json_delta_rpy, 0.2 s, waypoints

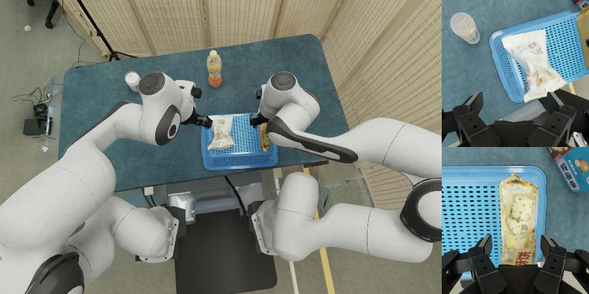R 364 -231 164, 0 0 -100, -1 -100 0, 66. L 341 42 269, 7 -23 -97, -32 -93 19, 85. Camera -5 -37 1078, 30 -1 -95, -6 -100 -1

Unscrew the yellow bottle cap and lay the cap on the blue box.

{"right": {"position": {"x": 17.7, "y": 10.0, "z": 35.0}, "rotation": {"roll": 0.1, "pitch": 0.3, "yaw": 0.0}}, "left": {"position": {"x": -0.3, "y": 0.1, "z": -0.2}, "rotation": {"roll": -0.1, "pitch": 0.0, "yaw": 0.0}}}
